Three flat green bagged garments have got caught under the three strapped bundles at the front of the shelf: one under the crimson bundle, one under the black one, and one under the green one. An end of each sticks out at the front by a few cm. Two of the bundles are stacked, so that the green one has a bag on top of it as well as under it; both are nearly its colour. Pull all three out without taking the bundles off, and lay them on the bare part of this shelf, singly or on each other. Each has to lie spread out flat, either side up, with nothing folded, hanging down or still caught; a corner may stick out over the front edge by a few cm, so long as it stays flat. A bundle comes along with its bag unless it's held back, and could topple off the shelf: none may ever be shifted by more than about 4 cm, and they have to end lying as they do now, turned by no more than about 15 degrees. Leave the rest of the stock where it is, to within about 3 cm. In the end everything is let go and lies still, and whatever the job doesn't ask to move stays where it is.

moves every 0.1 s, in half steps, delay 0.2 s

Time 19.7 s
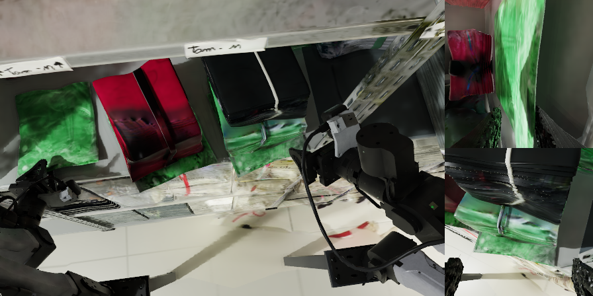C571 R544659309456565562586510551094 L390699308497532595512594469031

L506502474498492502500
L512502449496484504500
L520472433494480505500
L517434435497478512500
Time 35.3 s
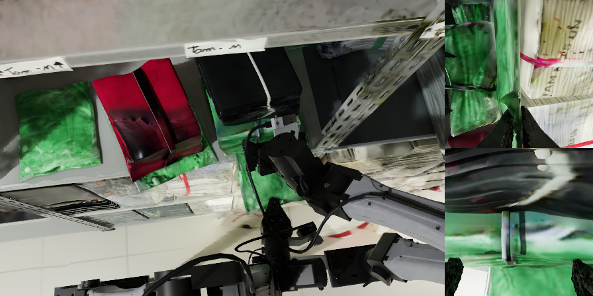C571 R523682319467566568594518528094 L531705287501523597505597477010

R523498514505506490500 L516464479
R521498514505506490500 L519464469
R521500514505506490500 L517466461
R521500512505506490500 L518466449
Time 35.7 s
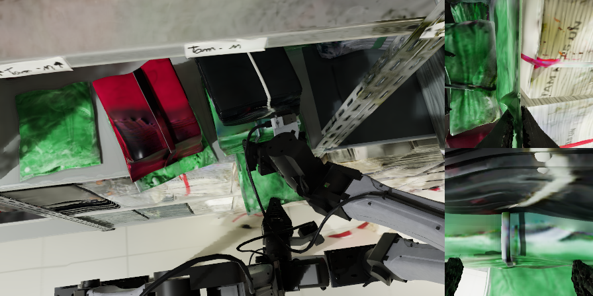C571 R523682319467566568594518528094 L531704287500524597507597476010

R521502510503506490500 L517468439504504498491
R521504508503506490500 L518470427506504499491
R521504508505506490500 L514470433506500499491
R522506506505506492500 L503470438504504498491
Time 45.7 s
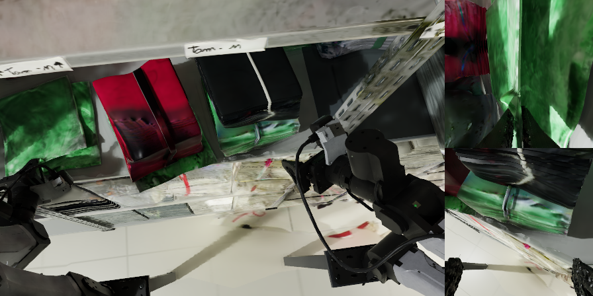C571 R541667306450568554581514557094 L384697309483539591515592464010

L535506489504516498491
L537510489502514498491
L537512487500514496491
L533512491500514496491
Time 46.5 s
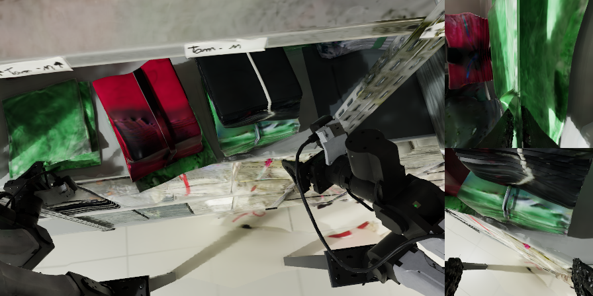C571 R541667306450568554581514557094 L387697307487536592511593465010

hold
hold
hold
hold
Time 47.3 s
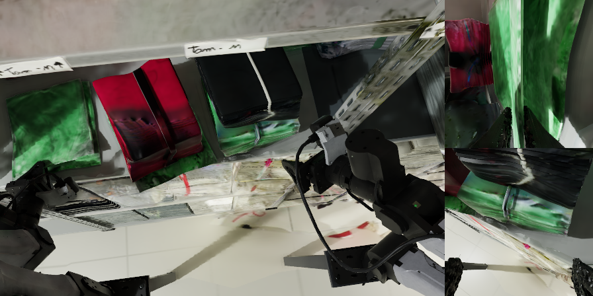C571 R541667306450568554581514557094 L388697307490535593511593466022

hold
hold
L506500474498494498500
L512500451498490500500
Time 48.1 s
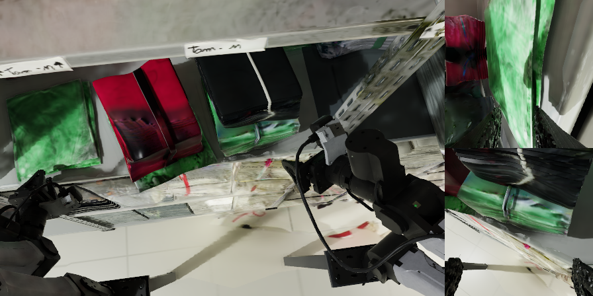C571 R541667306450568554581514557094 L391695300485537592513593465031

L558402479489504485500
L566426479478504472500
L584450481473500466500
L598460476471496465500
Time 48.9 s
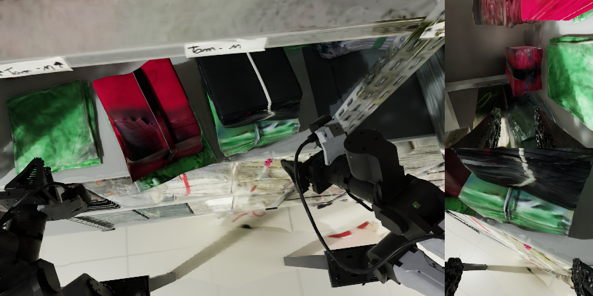C571 R538666305449568554580514558094 L416653295492527596502596473031

R386496498474526504500 L583504473491458493500
R388490497476528504500 L562504477500446498500
R388494495474528502500 L548532482512440501500
R393506489472526498500 L546548482522440502500
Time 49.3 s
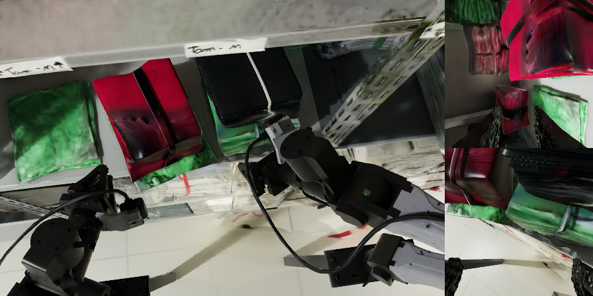C571 R515663302448572546580522555094 L446655291507538592503592462031

R399518484470524496500 L531564485532442501500
R403526482470522494500 L519574490541444495500
R413544481475518490500 L523578494543454488500
R419560481477516488500 L534580497544466482500
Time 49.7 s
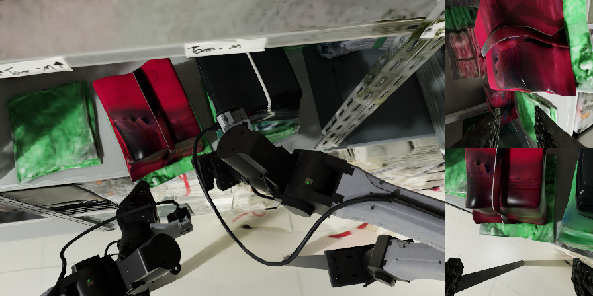C571 R493658301447574542583532546094 L460670287490541591498591459031

R435580483483512487500 L533588509538476475500
R445590483487510487500 L535590519536484473500
R451594486491508487500 L538574527531488470500
R443586489497508492500 L540562529526492476500
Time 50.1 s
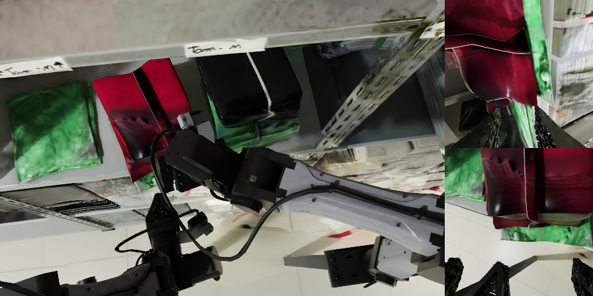C571 R477662299449578537584536539094 L464691285475533591496594466031

R456562496499506494500 L534522525524494478500
R476540498500506496500 L522496520521494484500
R494524501500506496500 L517480515519496488500
R498520504500506496500 L507480511516496495500
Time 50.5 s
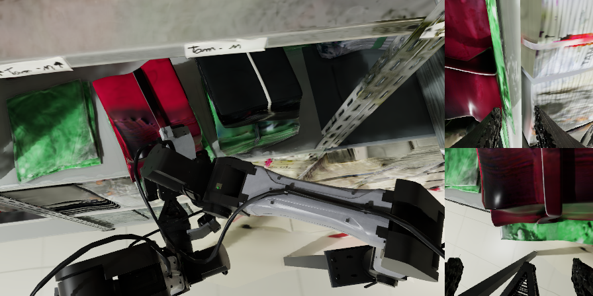C571 R470672297452580536586534538094 L468704287476530592503595469031

R500522502500504496500 L499484508514496501500
R500524500500504494500 L493486507512494505500
R502524500500502494500 L492490505509494507500
R502524498500502494500 L494494503505496506500
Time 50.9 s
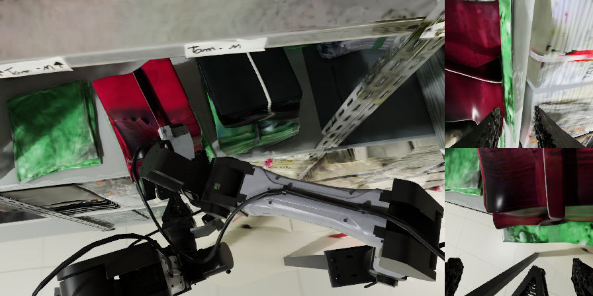C571 R469672297452580536586535537094 L471703289478528593511596473031

R502514498 L498496502
R502506498
R502504498
R502504498
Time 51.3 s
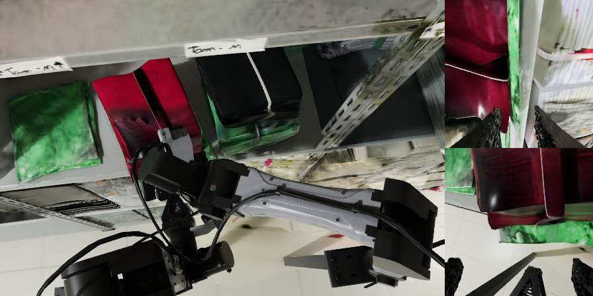C571 R469674298454581538587533536094 L470701289476524594509597478031

R502504498
R502504498
R502504498
R502504498
R502504498
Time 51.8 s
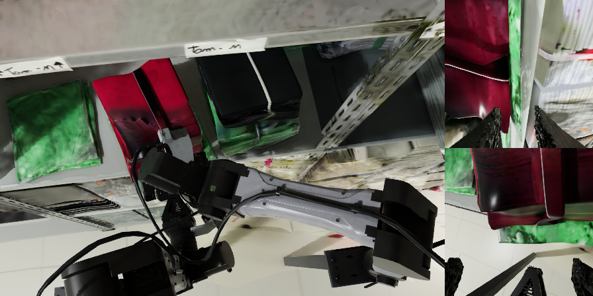C571 R469674298454580538587533535094 L470701289475523594509597478031

R502504500
R502504500
R502504500
R501530512 L489512517500502498522
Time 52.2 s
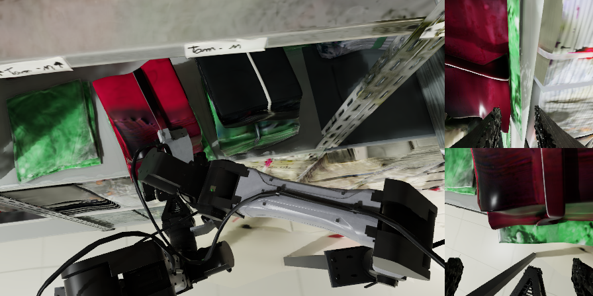C571 R469674297454580538587533536094 L470701289475524594508597478031

R500552522498496500500 L479522532500502498522
R500554522 L482520529500502498512
R500552524 L501502534503508490500
R496538528500494502500 L521486540505510482500
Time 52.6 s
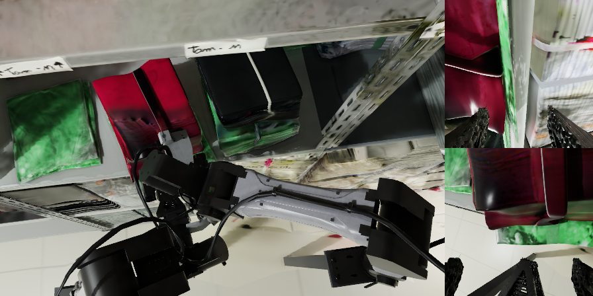C571 R469679298454581538588533536094 L465705291471524593503597476053

R494532528500494504500 L513486539505510484500
R494532526500492502500 L507484535503508488500
R497524518498494502500 L514484521503510488500
R497516518498494502500 L513486517503510490500
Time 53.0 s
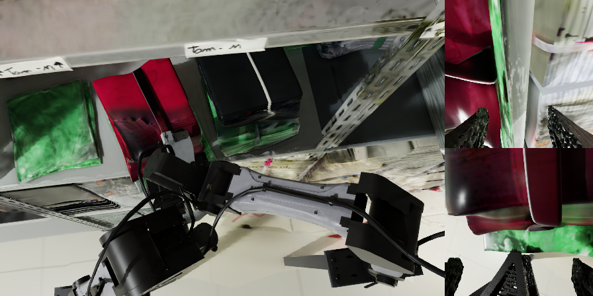C571 R469685301455581538588532536094 L463706297471524593505597477053

R497512516498494502500 L509490515503510492500
R497512518498494502500 L503492516503508492500
R497514518 L503492516503508492500
R497514518 L506490519503510492500
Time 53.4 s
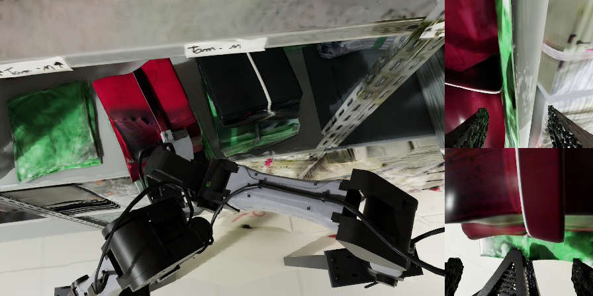C571 R468688302454580538587533537094 L464705300472523593506597477053

R497512518 L507490517503510492500
R497506514 L509490513503510492500
R497502512 L511490507503510492500
R497498510 L514490503503510492500
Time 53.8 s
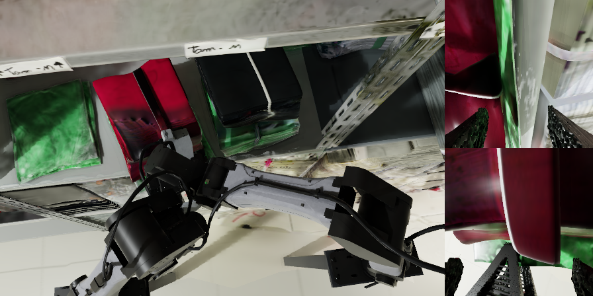C571 R468690304454581538587532537094 L462705303471524593506597477053

R497498510 L512492499503508492500
R499498510 L510492499503508492500
R499498510 L508492501503506492500
R499498508 L506494499500504494500
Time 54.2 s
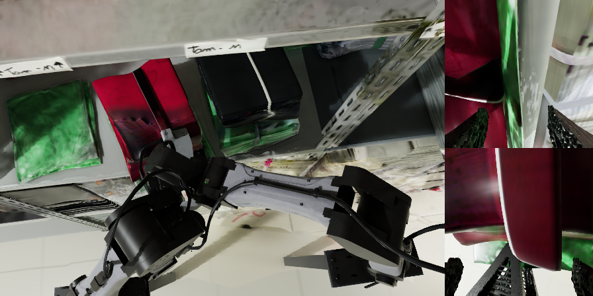C571 R468690304454580538587532537094 L462705304473523593506597477053

R498498504 L504496500
R496498500 L504496500
R494498500 L502496500
R496496502 L502496500
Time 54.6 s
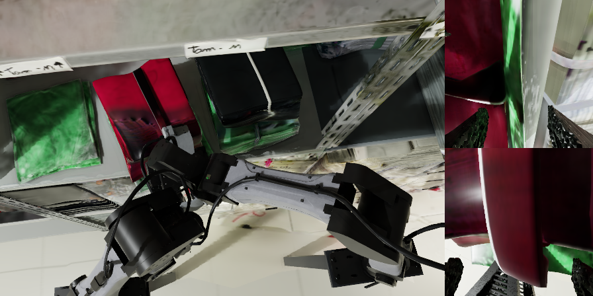C571 R468691305454581536587533538094 L463705304476524594507597477053

R496496502 L500496500
R496492502 L500496500
R496492502 L502496500
R496494502
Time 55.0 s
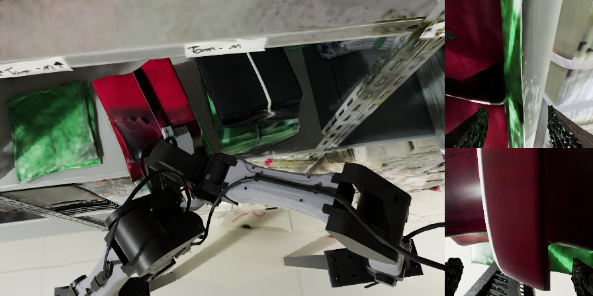C571 R468691305454581536586533538094 L463705304476524594508597477053

R498496502
hold
hold
hold
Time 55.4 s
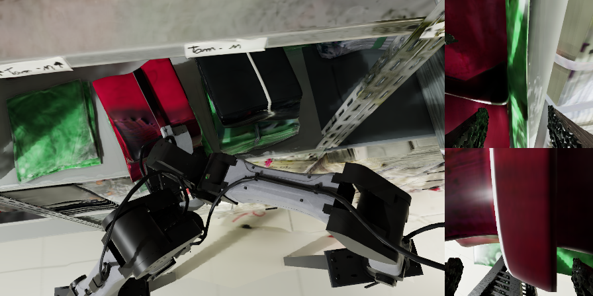C571 R467690305453581536586533538094 L463704304476524594509597478053

hold
hold
R500500502 L498498500502500500460
R498500506 L498498500502500500460
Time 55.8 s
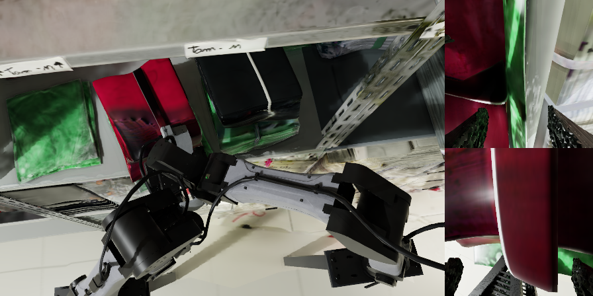C571 R467690305453581536586533538094 L463704304476524594509597477053

R497500510 L500498500502500500466
R499502514 L500498502502500500485
R501504514 L498500500500500500489
R501504512 L498506498498500500491
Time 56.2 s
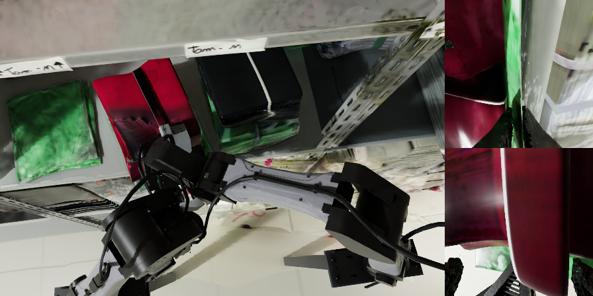C571 R466690306452580536586534538094 L463704304476524594508597478011

R501502508 L507506493498500500491
R503500508 L515506485498500500491
R503498510 L516506477
R503496510 L518506471
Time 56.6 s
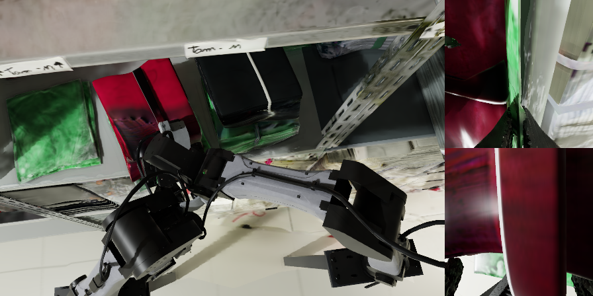C571 R466690308452580536586534537094 L463703304476523594509597478010

R501494514 L519504469
R499492518 L519504469
R498490522 L519502469
R498488528508504501500 L521500468
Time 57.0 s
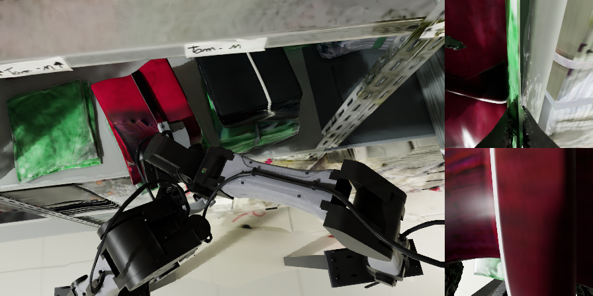C571 R466690306453582532586534538094 L465703301474523594509597479009

R497486532508506503500 L527498460
R497486534510506503500 L532494454
R497484536512508503500 L541490443
R497484538512508503500 L546484434
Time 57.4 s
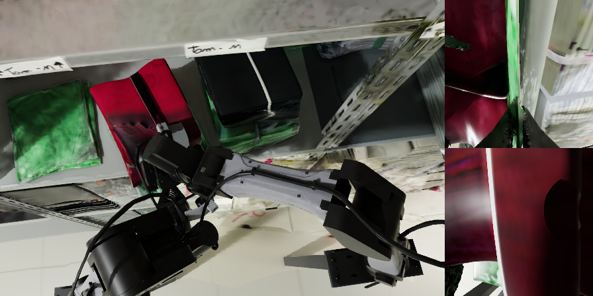C571 R466690305453583530586534539094 L466703298473523593509597478009

R497482540514508505500 L553482414
R497482540514508505500 L557484396
R495482538514508505500 L561486371498504504491
R500500500500500500500 L500500500500500500491
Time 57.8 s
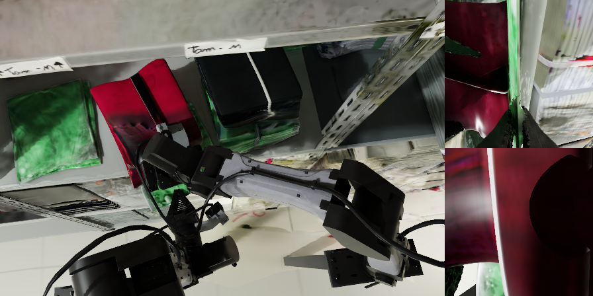C571 R466690304454584529586533539094 L472702291474524594511597479009

R500500500 L500500500500500500491
L494498503
L504500502
hold
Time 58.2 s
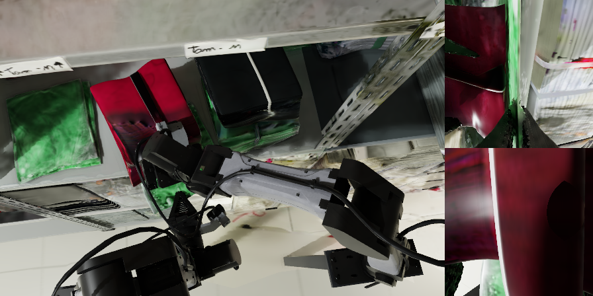C571 R466690305454584530586534539094 L473702290474523594511597480009

hold
R503500506514506505500
R505498516527514512500
R504496518527514510500 L508500495
R504488518521512508500 L515500487
R501478516513510507500 L522498482
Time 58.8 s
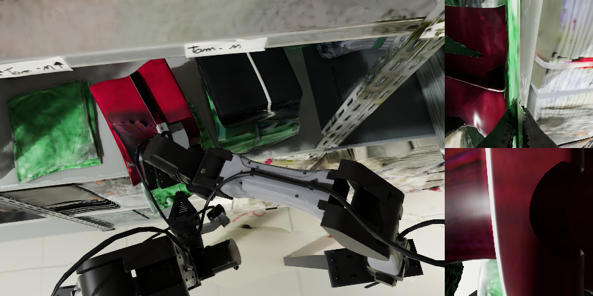C571 R466691306453582532586533539094 L473702290474523594511597479009

R503478516511508507500 L522498476
R503476514509508507500 L520498472
R503476514509508507500 L519498467
R503476514510506505500 L519502465498506502491
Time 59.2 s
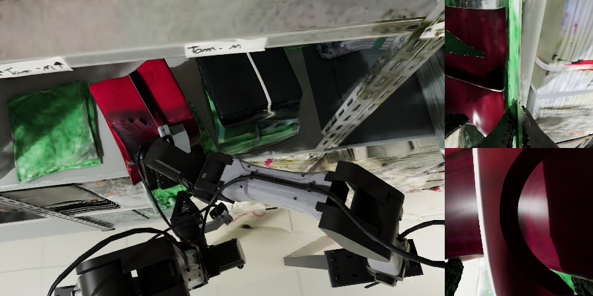C571 R466692307453580537586532539094 L474702291472524593513597479009

R503474516510506505500 L519504465500506502491
R503474516510506505500 L521506464500506502491
R503474516510506505500 L523504462500506502491
R503474516507506507500 L525502460500506502491
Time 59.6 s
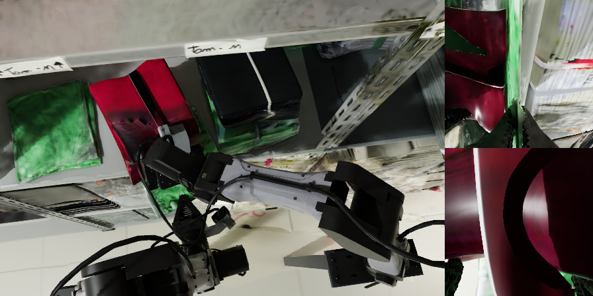C571 R466692307453580538586532539094 L476701288471524593514597479009

R503474516507508507500 L528502456500506502491
R503474514508506505500 L532502451498506502491
R503476512506506504500 L535500445498506502491
R501480508504504504500 L533494441502506502491
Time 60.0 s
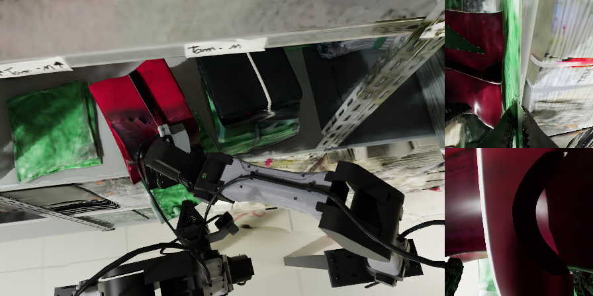C571 R466691307453579539586532539094 L477702285471523593514597480009

R500482504501502506500 L525492440504504504491
R500484502 L521490438503502506491
R500484502 L519488435503502506491
R500492500 L524482428492514503491
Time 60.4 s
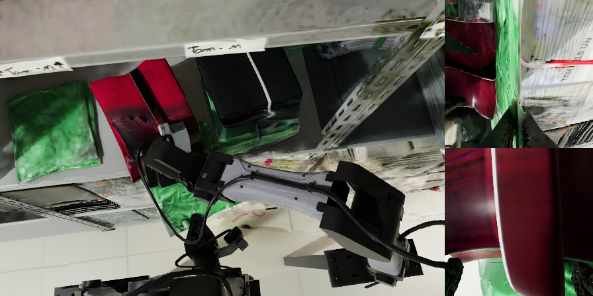C571 R466690309453578542587531539094 L484703276474526593515596477009

R498500496 L527476420482526502491
R499506494 L531470414472536502491
R499510492 L540468411466542497491
R501512490 L538450433476534500491
